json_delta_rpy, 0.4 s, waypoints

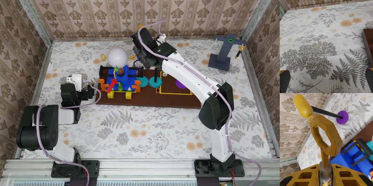R 443 13 248, 71 18 -68, -52 -51 -68, 10. L 385 327 76, 90 9 -43, 5 -99 -10, 93. Camera -171 2 959, 50 3 -87, 0 -100 -3

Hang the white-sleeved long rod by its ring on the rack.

{"right": {"position": {"x": 2.0, "y": 8.0, "z": 4.5}, "rotation": {"roll": -10.6, "pitch": -1.4, "yaw": 9.7}, "grip": 0.00}, "left": {"position": {"x": 0.2, "y": 0.0, "z": 0.3}}}
